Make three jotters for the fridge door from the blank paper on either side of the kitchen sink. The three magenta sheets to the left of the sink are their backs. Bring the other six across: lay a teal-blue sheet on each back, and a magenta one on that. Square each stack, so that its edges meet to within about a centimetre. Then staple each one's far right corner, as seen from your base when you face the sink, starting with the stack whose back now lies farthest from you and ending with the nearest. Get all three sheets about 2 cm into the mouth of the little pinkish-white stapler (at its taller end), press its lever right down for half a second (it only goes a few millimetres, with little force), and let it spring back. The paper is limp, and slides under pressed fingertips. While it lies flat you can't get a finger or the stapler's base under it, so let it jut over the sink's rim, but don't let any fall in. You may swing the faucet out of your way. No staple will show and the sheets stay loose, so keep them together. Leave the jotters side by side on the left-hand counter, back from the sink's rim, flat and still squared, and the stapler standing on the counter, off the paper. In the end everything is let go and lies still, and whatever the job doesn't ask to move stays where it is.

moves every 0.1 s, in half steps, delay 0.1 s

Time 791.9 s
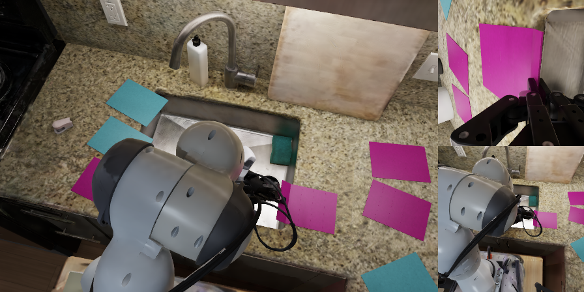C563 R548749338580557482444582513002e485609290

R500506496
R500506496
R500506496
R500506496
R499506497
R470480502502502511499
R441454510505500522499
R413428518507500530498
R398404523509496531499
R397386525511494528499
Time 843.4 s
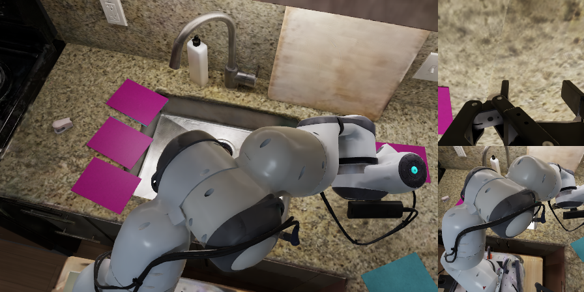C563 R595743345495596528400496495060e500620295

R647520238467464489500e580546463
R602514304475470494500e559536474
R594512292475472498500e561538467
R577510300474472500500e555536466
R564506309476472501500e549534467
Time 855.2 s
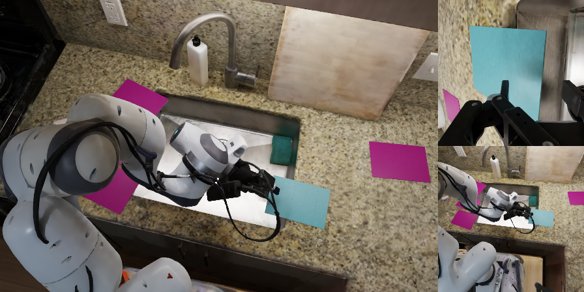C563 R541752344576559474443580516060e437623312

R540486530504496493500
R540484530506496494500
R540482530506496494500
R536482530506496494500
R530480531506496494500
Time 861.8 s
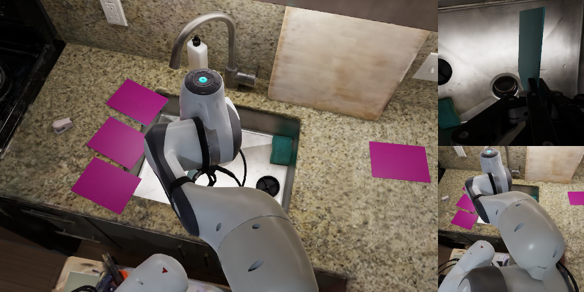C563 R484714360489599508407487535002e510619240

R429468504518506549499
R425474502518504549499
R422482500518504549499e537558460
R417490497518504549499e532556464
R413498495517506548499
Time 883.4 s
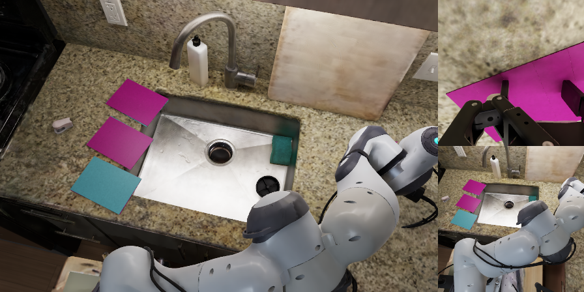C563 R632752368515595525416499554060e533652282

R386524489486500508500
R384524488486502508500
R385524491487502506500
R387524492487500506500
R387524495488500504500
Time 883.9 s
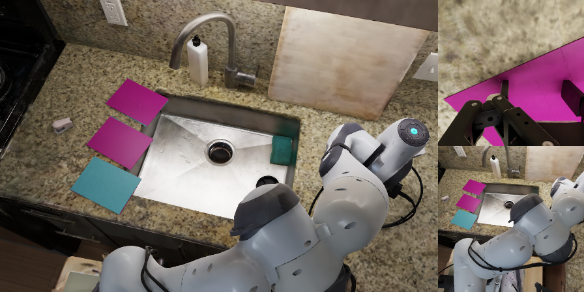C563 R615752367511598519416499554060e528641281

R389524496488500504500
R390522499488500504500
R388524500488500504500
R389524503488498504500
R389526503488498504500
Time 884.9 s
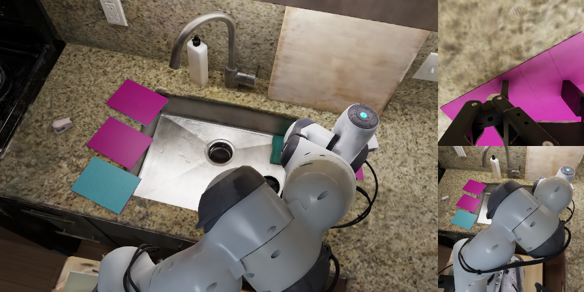C563 R583752365504600507417500555060e516626283

R406520509491496506500
R428520509494496506500
R436518512494496506500
R442518513497496505500
R444518514497496505500
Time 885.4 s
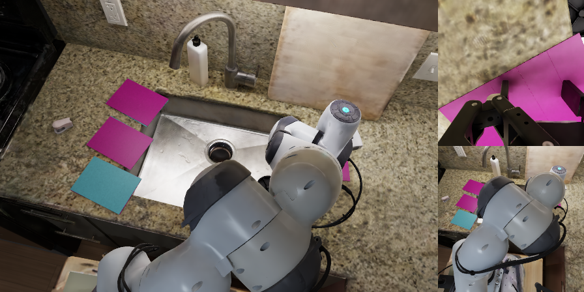C563 R573752364503600502417501555060e512622284

R445516515497496505500
R447516516497496505500
R446516518497496505500
R448514519497496505500
R451514518497496505500
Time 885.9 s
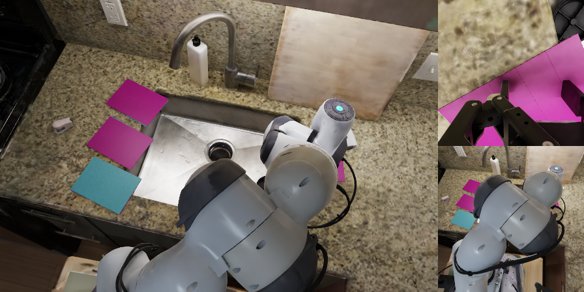C563 R569752364502600501417501555060e510621284

R457514520500496504500
R464514520
R468514520
R470514521
R500500500500500500500
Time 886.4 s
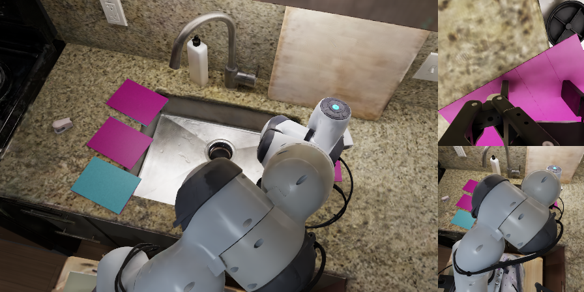C563 R567752364501600500417501555060e509620284

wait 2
R498500506
R495500511
R494500513
R494500513
R494500513
R495500511
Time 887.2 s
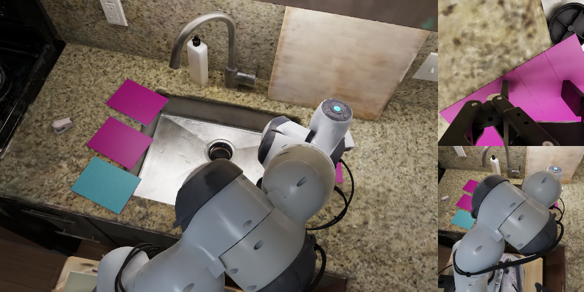C563 R567752362501600499417501556060e509620283

R500500507
R507500504
R508500503
R508502503
R507502504
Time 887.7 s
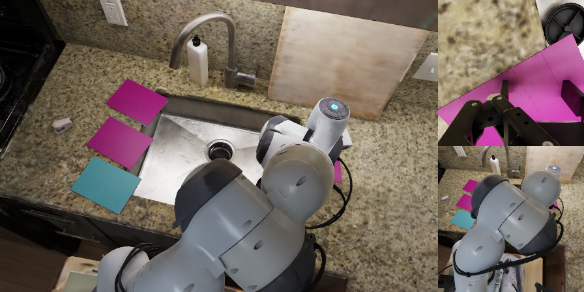C563 R566752363501600499417501555060e509620283

R504502505
R504500505
R504500505
R504500505
R502500504
hold
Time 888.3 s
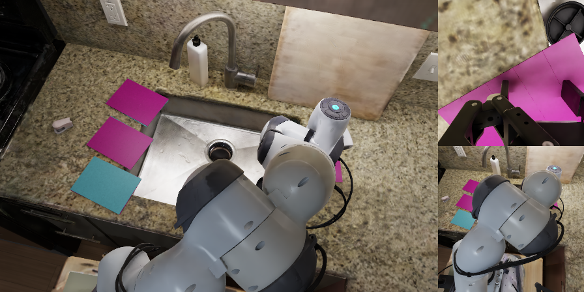C563 R567752363501600500417501555060e510620283

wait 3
R500482500
R500462500
R491448506498498496500
R483436508497496493500
R471446512491490480500
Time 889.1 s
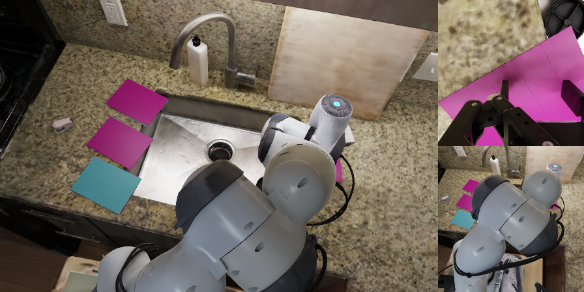C563 R568750365502600501417501555060e510620283

R462458511487484468500
R451474509482480458500
R445482508481478455500
R449484506483476452500
R456482505485476453500
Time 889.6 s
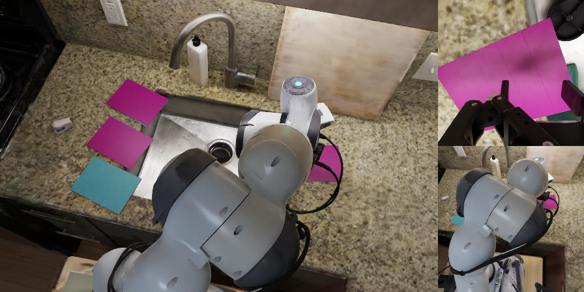C563 R561745371522597494413523544060e502616287

R459480505486476451500
R461478506488476452500
R462478504485476453500
R464478501485478453500
R473488497483478452500
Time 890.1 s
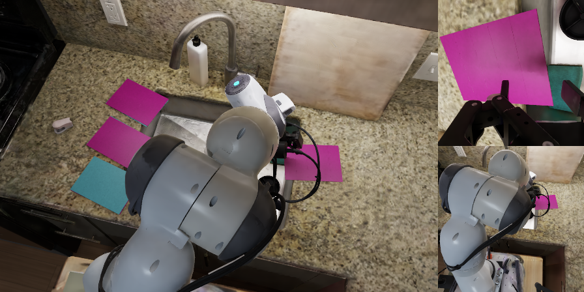C563 R554745376551585492418552526060e494615294

R480498494483478452500
R493518489484478454500
R504536486483478456500
R507534485488486471500
R519530486491490477500
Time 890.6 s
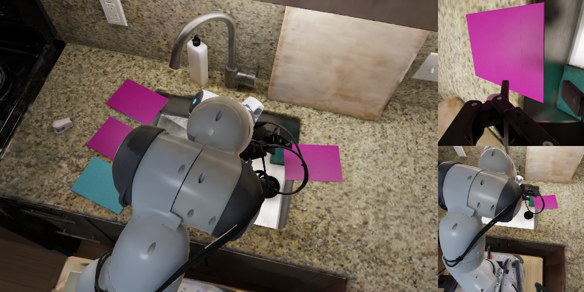C563 R551746378575565495435576509060e490617301

R527520487494492484500
R530510490494494487500
R529506492494496491500
R525502494496498495500
R522500495
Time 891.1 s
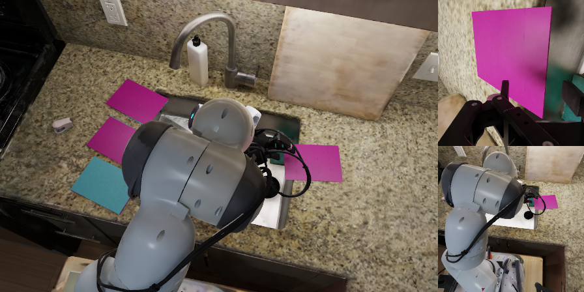C563 R555750377581559496442581504060e491620304

R522500495
R520500494
R520502494
R515504495
R510506495
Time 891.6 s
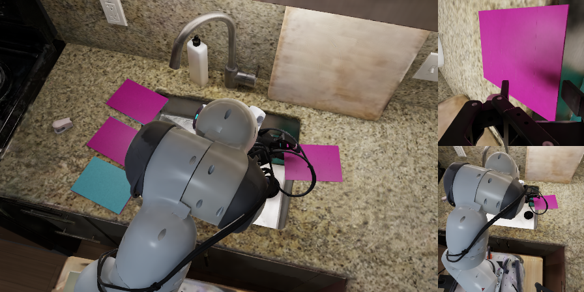C563 R559750377582557496443582504060e492621304

R506506494
R503506495
R502506494
R502504494
R500504496
R499504497
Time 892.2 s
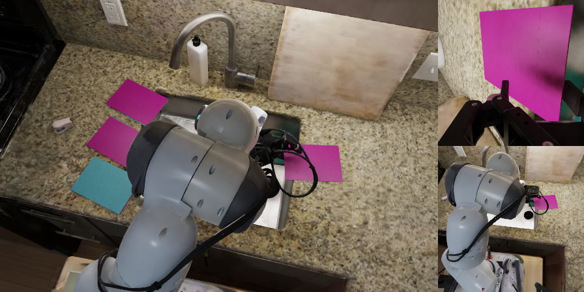C563 R560750376582557496443582504060e492621305

hold
R496500500
R496498500
R496498500
R497498498
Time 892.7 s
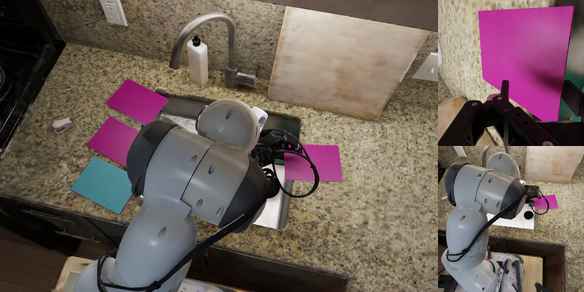C563 R560750376582558496442582502060e492621305

R499498497
R500498496
R500498496
R499498497
R499498497
R498498496
R498498496
R498498496
R498498496
R498498496
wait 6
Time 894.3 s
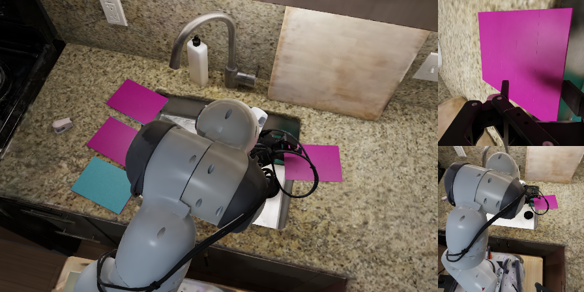C563 R560750376582558496442582502060e492621305

hold
hold
hold
R501500503500500500460
R501500503500500500460
R501500503500500500460
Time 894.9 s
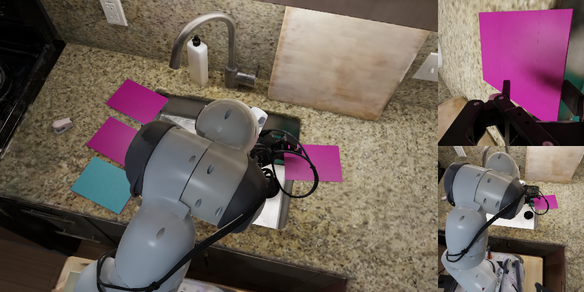C563 R560750376582558496442582502052e492621304

R501500503500500500460
R501500503500500500462
R501500503500500500471
R501500503500500500480
R501500503500500500489
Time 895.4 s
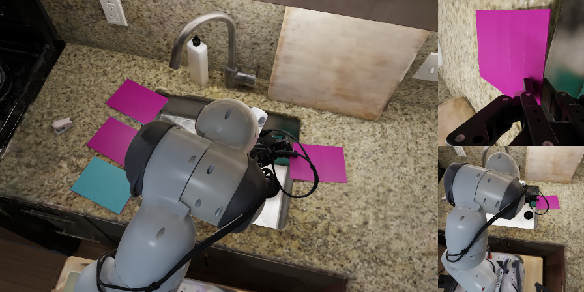C563 R560750376582558496442582502012e492621304

hold
R496510500
R498510499
R498510499
R500508500
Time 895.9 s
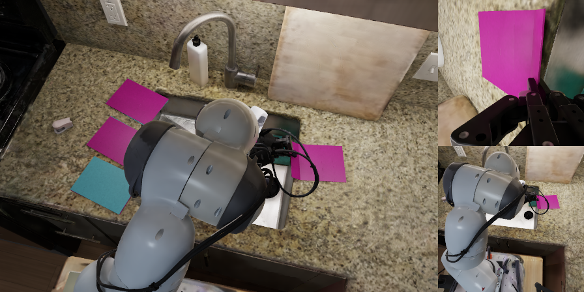C563 R560749376582557496443582502002e492620304

R500506500
R500506500
R500506500
R470480502501500510499
R438454504502500523499
R409430506503500533499
R397404501504498535499
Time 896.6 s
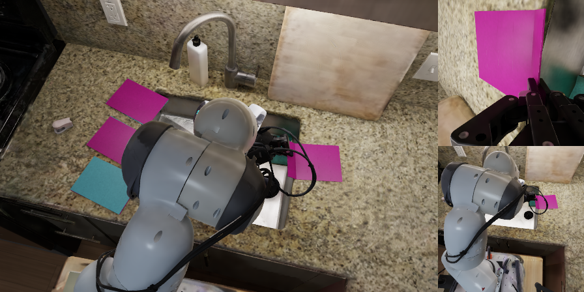C563 R555749377578563495437578503002e490619302

R398386492503498533499
R403382486504498531499
R403390477504498531499
R404400472505498534499
R408416466506502535499
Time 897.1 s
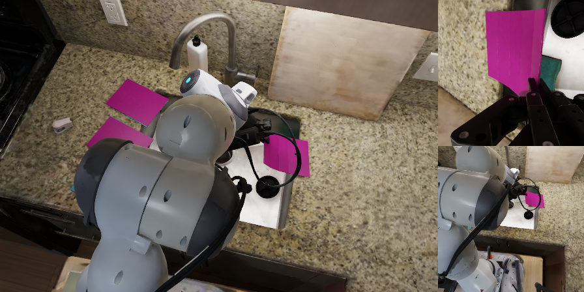C563 R535733380559581497419559505002e480608291

R413428462506504535499
R441448463506502525499
R440458460506504528499
R434464458507506533499
R448470462505504527499
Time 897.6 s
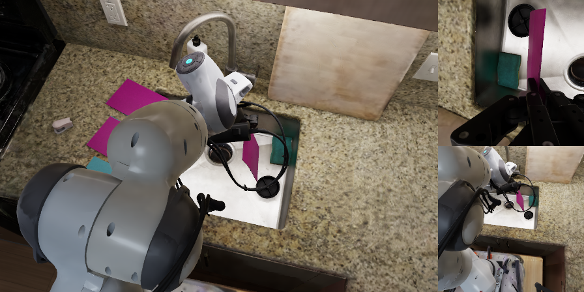C563 R519724378537593499408537510002e468602280

R443466464506504528499
R432464462509506531499
R444470465506506525499
R438466463505506527499
R427466458504506531499
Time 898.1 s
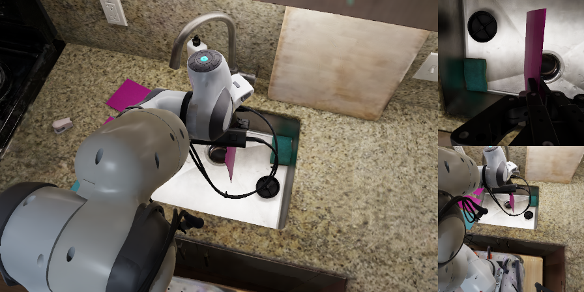C563 R507720375516599504402515515002e461600274

R439470462503506525499
R434466458504506531499
R425466457504506535499
R439470462503504528499
R432468462504506531499
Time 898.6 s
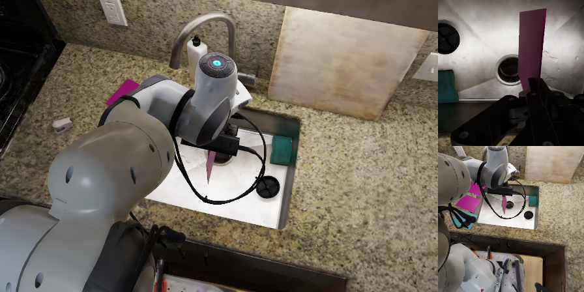C563 R495717371494600507402493520002e456599268

R421466460505506536499
R434472463505506529499
R429470462506506532499
R419468460507506538499
R433472464504504531499
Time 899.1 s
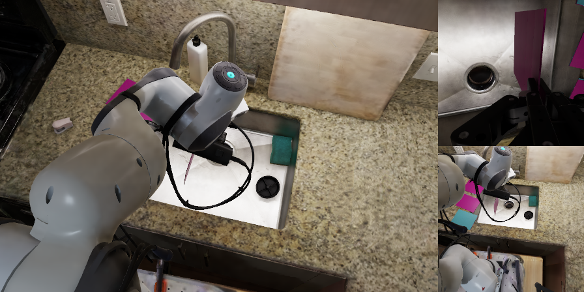C563 R483713368474596512407471524002e452599263

R426474463506504532499
R416476464508506536499
R426480467507504530499
R421484464507504530499
R412486463509506531499
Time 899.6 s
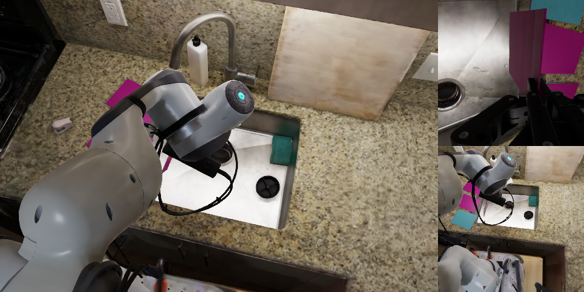C563 R470711365455587518417451526002e450599258

R422486467508504529499
R415490465510504530499
R411492465511506531499
R416494468510506530499
R411498465510504530499
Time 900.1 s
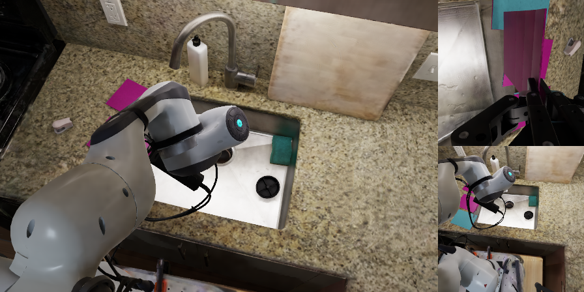C563 R458711362441577524427436526002e449599254

R407500467511504531499
R410500469511504528499
R409504468511504528499
R408504470511504528499
R412504470512504526499
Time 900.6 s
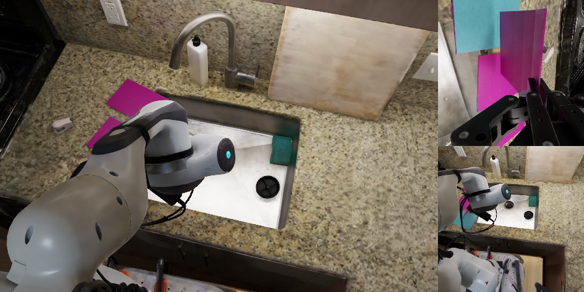C563 R441714359428562532443422524002e449599251

R433500474509502520499
R443498478508502517499
R447494483506502516499
R449494484506500516499
R451496483506500513499
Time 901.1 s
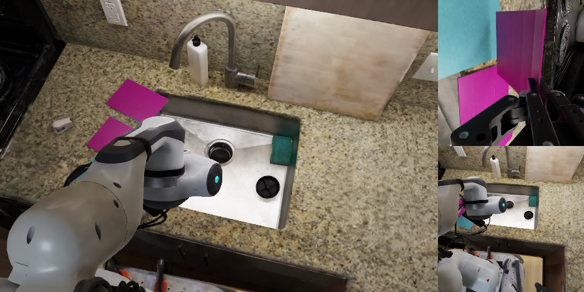C563 R430716356423551538453414521002e449599251

R457498485504498512499
R463498488504498509499
R464498489504498509499
R466498490504498509499
R464498489502498511499
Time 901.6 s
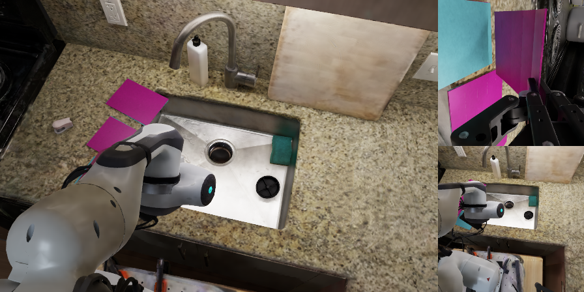C563 R426716355421546541458411519002e450599251

R469496490502498508499
R473496490500496507499
R479494492500496504499
R481492493
R483492494
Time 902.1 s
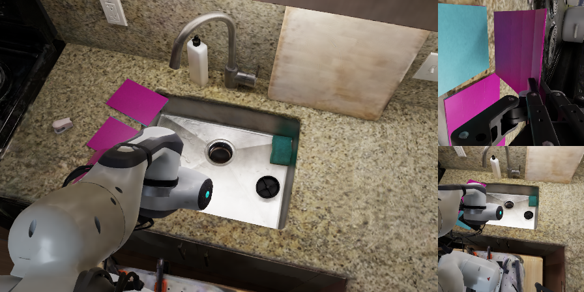C563 R423717355420544541460410519002e450599252

R483492494
R486492496
R490494496
R497496498
hold
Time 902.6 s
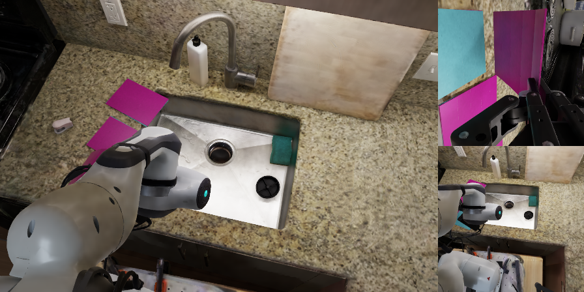C563 R421717354419543540461410518002e450599252

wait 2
R503510499
R504524498499502502499
R504536498
R504546498
R514546497
R524544496
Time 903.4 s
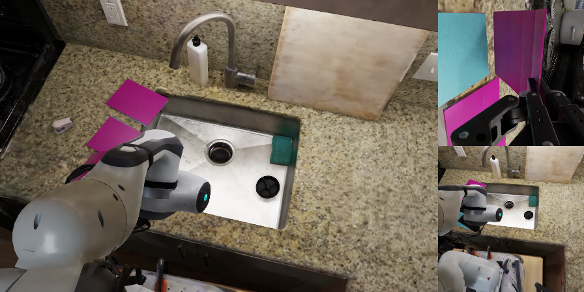C563 R421719353419542540462409519002e451599254

R530542498
R534538498
R534538498
R534538495
R532538494
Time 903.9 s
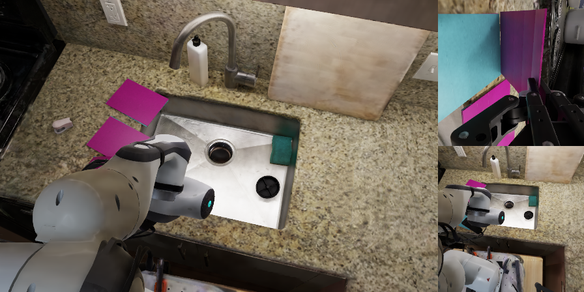C563 R424725352419542541462409520002e454599261

R532538494
R530538493
R528538494
R527542495
R527544498
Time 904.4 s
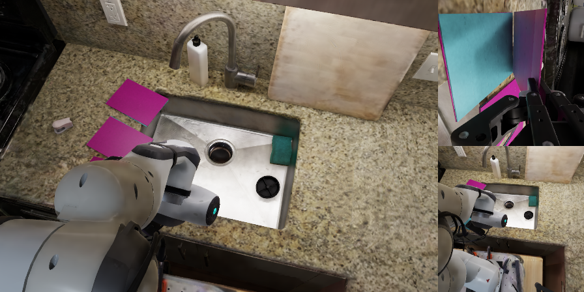C563 R427730350420543542462410520002e457599267

R525548497
R525548497
R523548498
R522540499
R519536500
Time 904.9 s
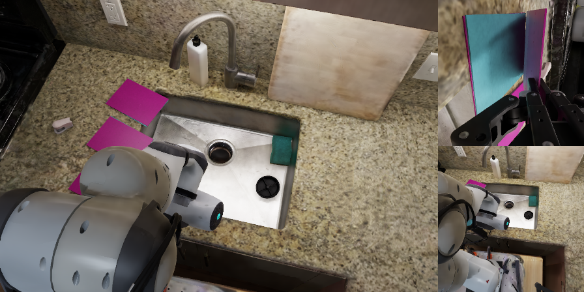C563 R429736349420542542463409520002e462600275

R519534500
R519532500
R519532500
R519532500
R517528499
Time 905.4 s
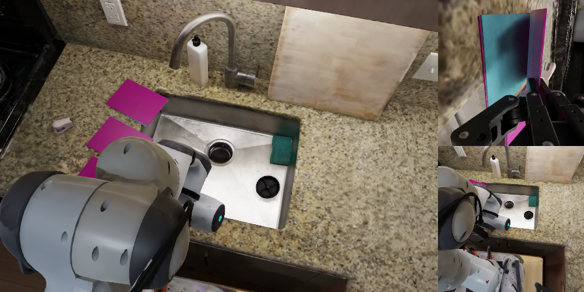C563 R429740349419542541463409520002e465602280

R517522499
R517518499
R516516501
R516514501
R516514501
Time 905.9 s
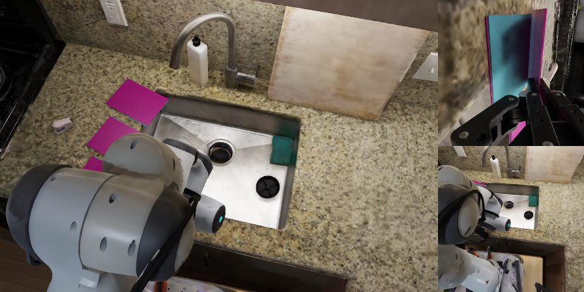C563 R429741349419542541463409520002e466602282

R516514501
R512512500
R506508499
R501504498
hold
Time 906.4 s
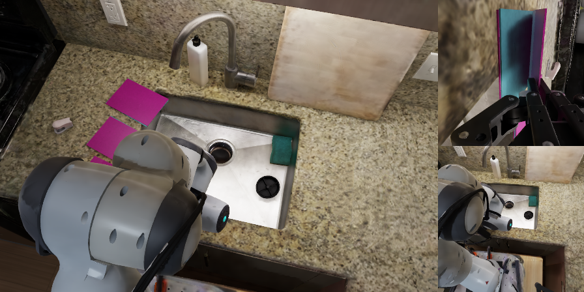C563 R432743349419542541462409519002e468603285

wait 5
R498496499
R498496499
R498496499
R498496499
hold
hold
R498498496
R498500496
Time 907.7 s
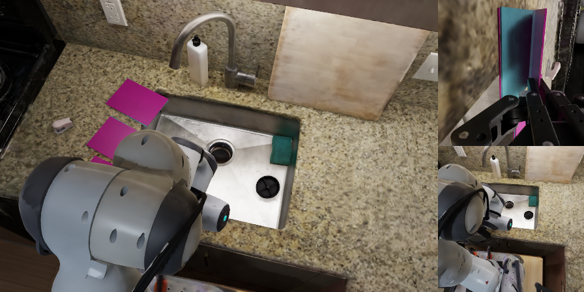C563 R432743349419542541462409518002e468603285

R496500495
R497500498
hold
hold
hold
